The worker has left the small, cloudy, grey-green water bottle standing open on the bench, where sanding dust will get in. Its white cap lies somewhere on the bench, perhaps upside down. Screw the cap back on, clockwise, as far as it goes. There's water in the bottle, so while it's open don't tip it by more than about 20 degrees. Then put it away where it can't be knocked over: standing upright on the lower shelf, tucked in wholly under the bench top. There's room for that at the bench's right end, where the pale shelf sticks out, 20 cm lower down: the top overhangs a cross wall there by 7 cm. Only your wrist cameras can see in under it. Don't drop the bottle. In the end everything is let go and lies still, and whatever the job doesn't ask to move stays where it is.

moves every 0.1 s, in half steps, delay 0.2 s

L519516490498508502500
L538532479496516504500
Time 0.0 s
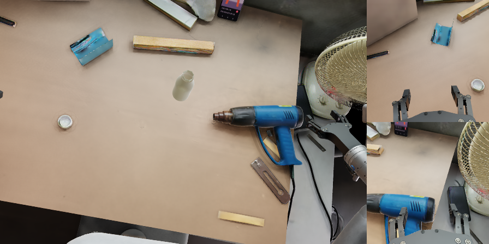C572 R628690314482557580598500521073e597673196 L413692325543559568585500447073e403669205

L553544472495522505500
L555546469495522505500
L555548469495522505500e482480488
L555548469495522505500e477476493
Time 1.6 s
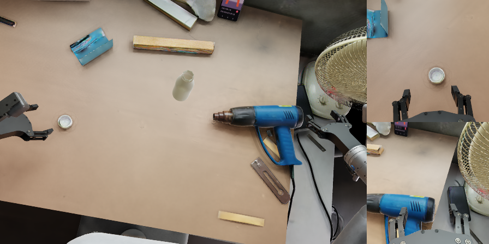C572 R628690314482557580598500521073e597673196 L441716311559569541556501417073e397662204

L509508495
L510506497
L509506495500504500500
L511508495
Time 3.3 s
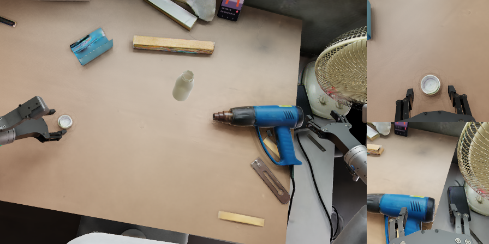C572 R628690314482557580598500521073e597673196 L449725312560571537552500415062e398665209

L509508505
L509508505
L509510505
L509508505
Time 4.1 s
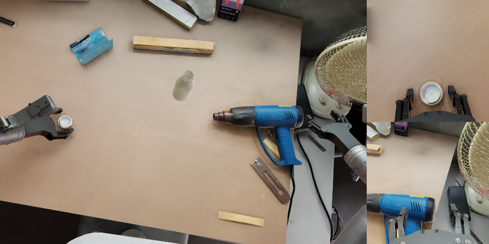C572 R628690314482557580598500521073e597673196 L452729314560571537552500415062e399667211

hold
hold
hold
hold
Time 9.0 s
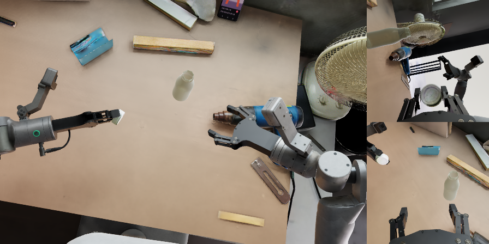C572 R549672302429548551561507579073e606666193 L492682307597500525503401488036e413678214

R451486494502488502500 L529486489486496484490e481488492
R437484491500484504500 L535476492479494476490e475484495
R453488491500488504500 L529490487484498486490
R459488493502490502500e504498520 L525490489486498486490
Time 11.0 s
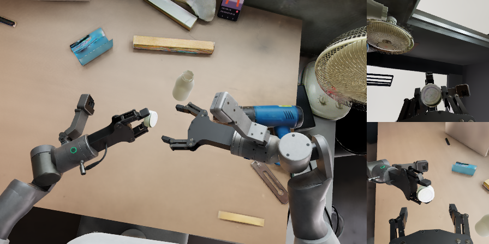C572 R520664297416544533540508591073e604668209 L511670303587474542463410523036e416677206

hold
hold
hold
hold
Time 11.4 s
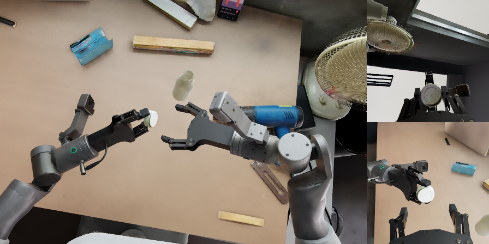C572 R520665298416544533540508591073e605667209 L511670303587474542463410523037e416677206

R484506504502498500484
R473512509502498500484
R471514509500500500489
R477510507
R483510506
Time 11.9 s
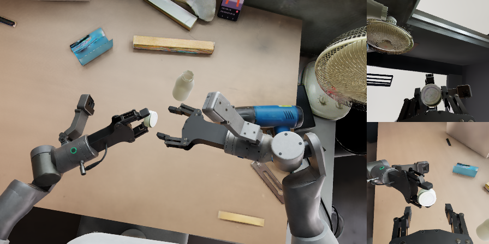C572 R517666298416544532539506592058e604668210 L511670303587474542463410523037e416677206

R487508508
R487508506
R487508506
R487508506
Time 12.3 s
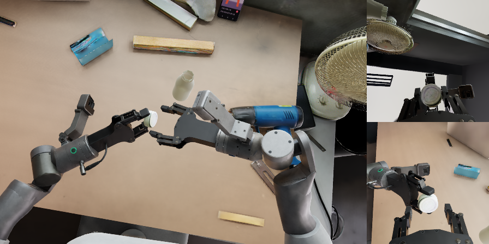C572 R513667299416544532539506592057e602670212 L511670303587474542463410523037e416677206

R489508505
R493504505
R498502504
R500502504
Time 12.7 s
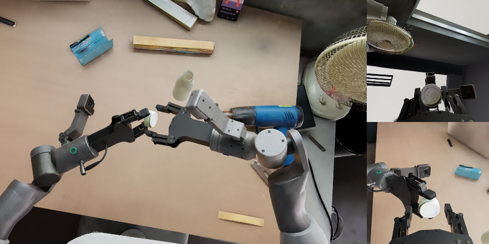C572 R511668300416544532539506592057e600670213 L511670303587474542463410523037e416677206

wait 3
R500504502
R498506502
R498504500500500502460
R500502500500500502460
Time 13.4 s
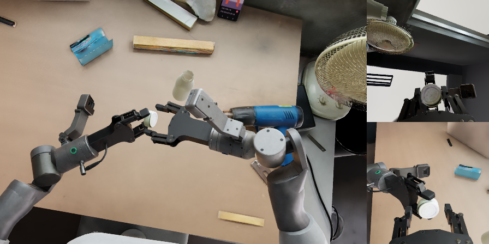C572 R510669300416544533539507592057e600671213 L511670303587474542463410523037e416677206

R502500500500500500460
R502500500500500500465
R500500500500500500465
R500500500500500500465
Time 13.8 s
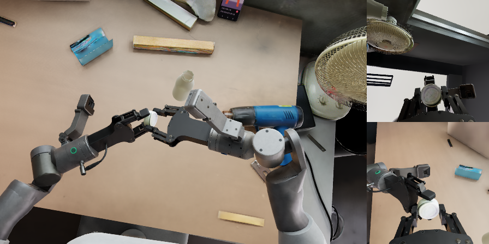C572 R510669300416543532539507592037e600671213 L511670303587474542463410523037e416677206

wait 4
L500500500500500500537
L500500500500500500537
L500500500500500500532
L500500500500500500513
hold
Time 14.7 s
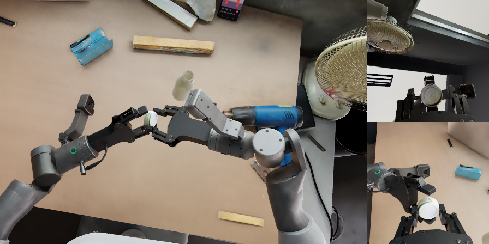C572 R510669300416543532539507592037e600671213 L511670303587474542463410523059e416677206

hold
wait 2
R522492497500498496490 L481506490
R542484495499496494490 L462512482
R540494513502490482490 L445524476502500504500
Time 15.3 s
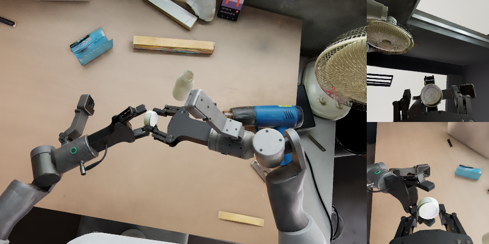C572 R511669300416544532539507592037e600670214 L510670302587474542462410523072e415677206

R526510529503484473490 L439530475507500505500
R515510528502488480490 L454526483505498505500
R516512532501486478490 L482526500512498513500
R518518536502482470490 L501526510522498518500e494504521
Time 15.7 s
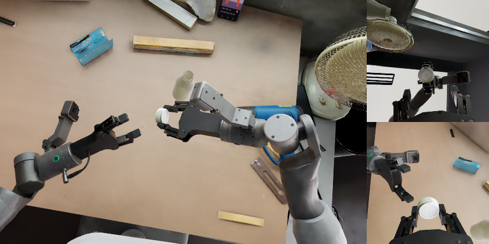C572 R517669303420553526532502595037e606663221 L500673298587474541463409520072e411673202

R521516546504480465490e524420588 L507522521526498517500e496508531
R521516546502478466490e518414586 L512522521526498519500
R528518547502478464490 L513522523526498519500
R524516548504480463490 L513520523526498517500
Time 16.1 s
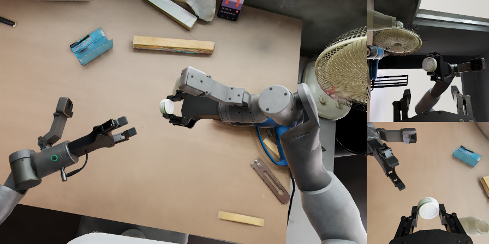C572 R520673310429569516519496598037e609653235 L500679300590479538475403505072e410673204

R519514544504478465490 L513522523526498519500
R519514544502478468490e480420569 L515522522526498519500
R519516546502480468490e477410565 L515520522526498517500
R526516547504480463490 L513522523526498517500
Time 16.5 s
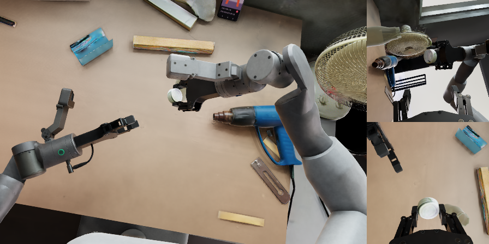C572 R525677318446584508502492600037e607639250 L503683304592484536489402486072e411676209

R523516544502478464490 L512522521526498519500
R523516546502478464490 L514522520526498519500
R525516545502480464490 L514522520526498519500
R525516545502480466490 L512522521526498519500
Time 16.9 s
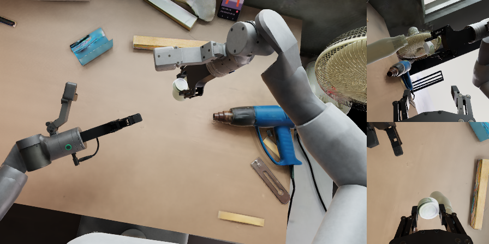C572 R529681327467594502485492599037e600623262 L506688308593490535502406467072e412677214

R525516543502480466490 L512522521526498519500
R525514541502482468490 L515522522526498519500
R518510532503486475490 L515522522526498519500
R515506522502490482490 L514522520528498519500
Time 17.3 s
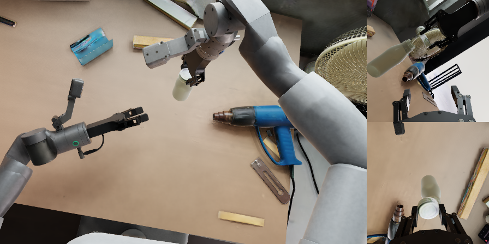C572 R534685335489599500469497595037e588610271 L508693312593497536516415450072e412677218

R509504511501452490490e471476507 L514522520526498519500
R502502504502410496490 L514522520526498519500
R504500502502398498490 L512522521526498519500
R504500500500398498490 L512524521526498519500
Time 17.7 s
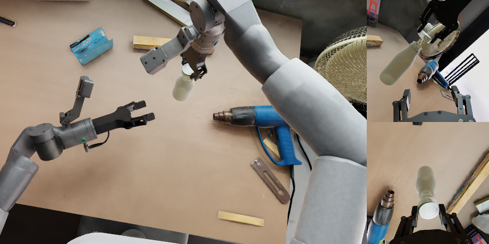C572 R535686339499600500452499588037e579605274 L511697315593502537527428436072e412678222

R502500502500398498490 L512524521526498519500
R500500502500398500490e482486502 L515522522526498519500
R500502500500398500490e488494503 L515522522526498519500
R508496501502398496490 L514522520526498519500
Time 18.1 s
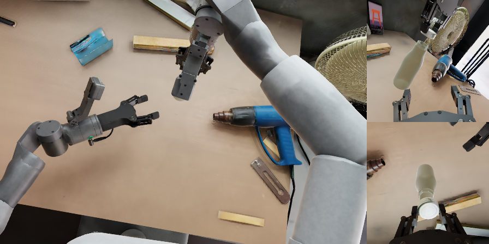C572 R536686339499600500402499520037e577603274 L513703320591508540538448423072e413679226

R498500496498442500490 L510514513515500510500
R513494494499420494490e435414492 L510512513515500510500e515508506
R527492493499392490490e461440493 L510520519522498516500e517508508
R524492485495370491490e475456491 L512520521524498517500
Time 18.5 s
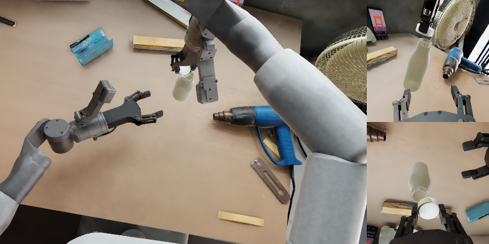C572 R533687340496600502404497472037e572598274 L516706323590512542543466417072e415679229

R519494472491360489490e479462492 L512518519520498516500
R523496459486362486490e487468493 L510512513515498510500
R530498448482362482490e493474493 L507510511513500509500
R534500444482374480490e499482494 L505510509511500509500
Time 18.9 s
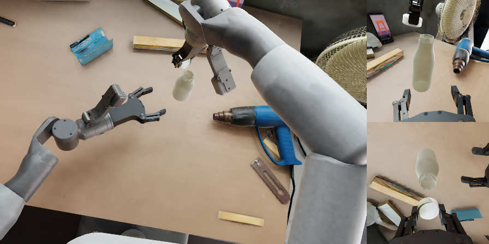C572 R532686346494599510423502437036e569592273 L518710327588515545547484413072e417680230

R536502449484392480490 L505508509511498507500
R526502467488418485490 L507508507511498507500
R513500490497462492490e518514502 L505506505505500505500
R504500498500450498490e529520503 L505504507504500504500
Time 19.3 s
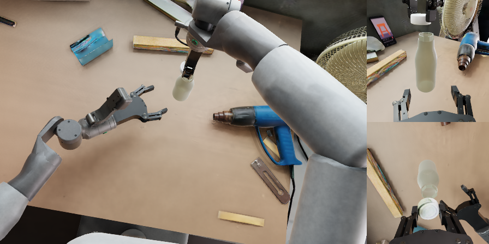C572 R535686340498600501482501402036e568589273 L519712328587516547549494413072e418680232

R493502493496418504490 L503506510509500505500
R497502494498440502490 L503506506507500505500
R502502498500482500490 L502502504
R506502499
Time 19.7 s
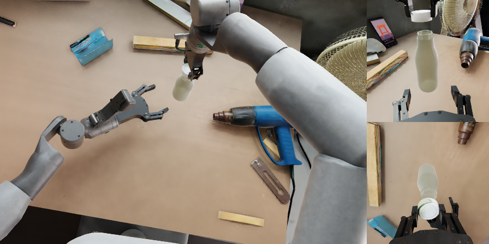C572 R536686339499600500526500403036e571590273 L520713329586517548549499413072e418681232

hold
hold
hold
hold
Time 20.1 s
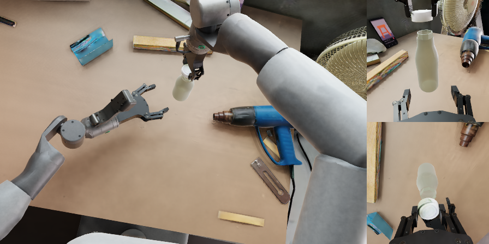C572 R536686339499600500530500405036e571590273 L520713329586517548549500413072e419681233

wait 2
L515510510
L533518520
L548518529
L550514530
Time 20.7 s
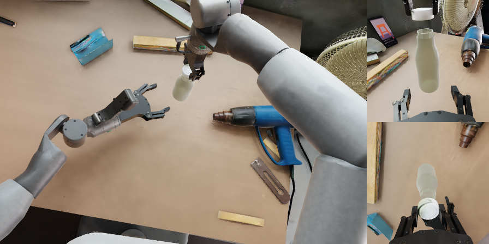C572 R536686339500600500530500405036e571590272 L522715331586518548549500413072e421681234

L535508522
L528502519
L526500517
L528498515
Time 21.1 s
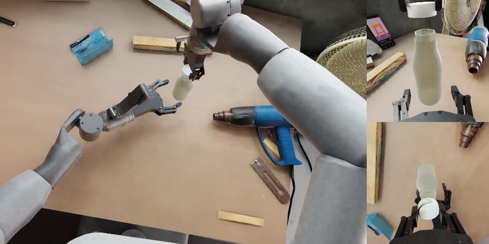C572 R536686339500600500530500405036e571590272 L530717336586518548549500413072e428683240

L521500512
L513502509
L509502507
L509502507
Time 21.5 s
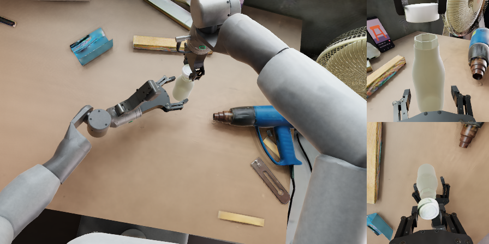C572 R536686339500600500530500405036e571590272 L535717338586517548549500413072e432683243

L511500507
L511500507
L509500505
L509500505
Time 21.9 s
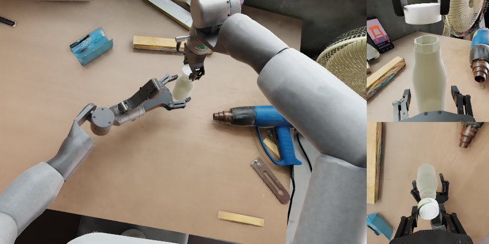C572 R536686339500600500530500405036e571590272 L537717339586517548549500413072e434683244

L506500503
hold
hold
hold
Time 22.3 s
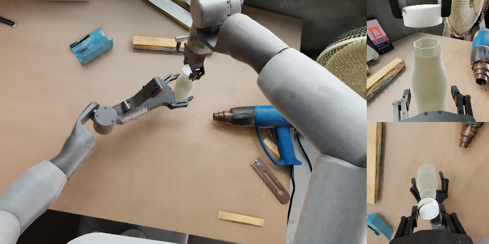C572 R536686339500600500530500405036e571590272 L538717340586517548549500413072e436683245

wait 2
L500500500500500500460
L500500500500500500460
L500500500500500500460
L500500500500500498460
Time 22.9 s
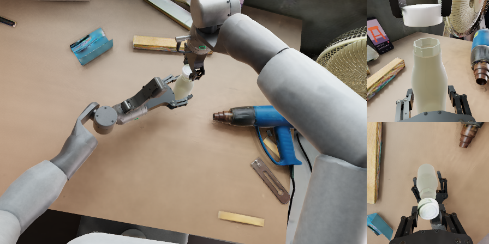C572 R536686339500600500530500405036e571590272 L538717340586517548549500413061e436683245

L500500500500500498460
L500502500500500500460
hold
hold
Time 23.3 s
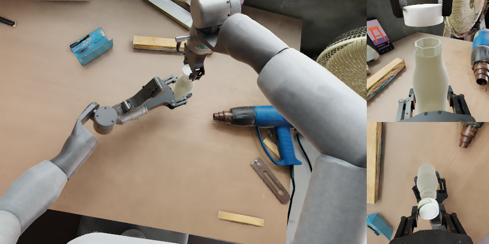C572 R536686339500600500530500405036e571590273 L538717340586517548549500413053e436683245

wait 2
R502514500
R506524499
R506526497
R504522498
R500520498
R500516498
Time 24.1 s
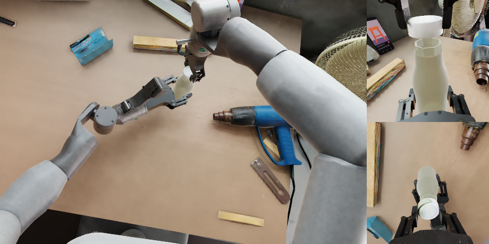C572 R537690339500600501530501405036e571592273 L538717340586517548549500413053e436683245

R500514500
R498514500
R500516502
R500512502
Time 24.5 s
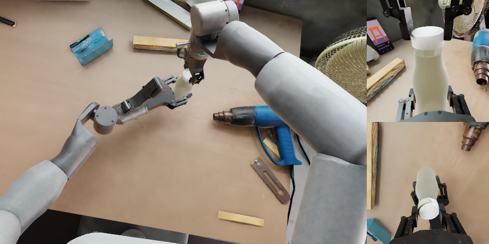C572 R537693339499600500530500405036e571593273 L538717340586517548549500413053e436683245

R500508500500526500490
R500508500500554500490
R500510500500564500490
R498510498500564500490
